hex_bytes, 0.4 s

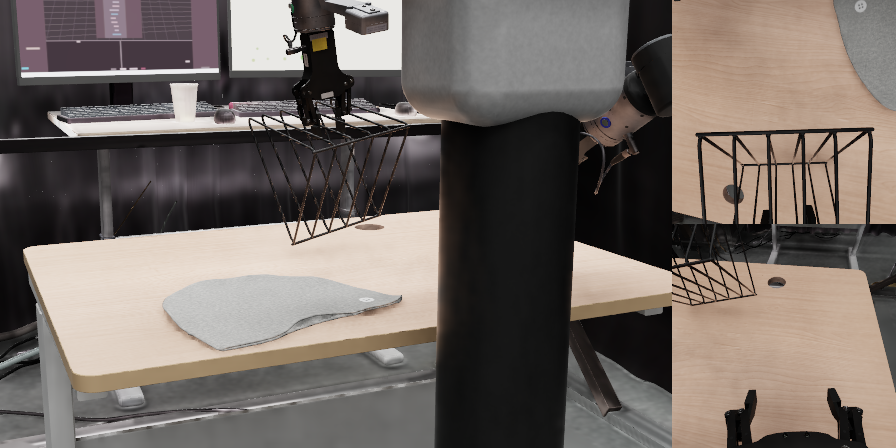R 259 186 1213, -43 56 71, 86 1 51, 70. L -12 131 1328, 12 99 12, -84 16 -53, 35. Camera 320, 0 20 98, 100 0 0

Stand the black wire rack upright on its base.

8008008008008008000007677908F973A6D4B5CFFF
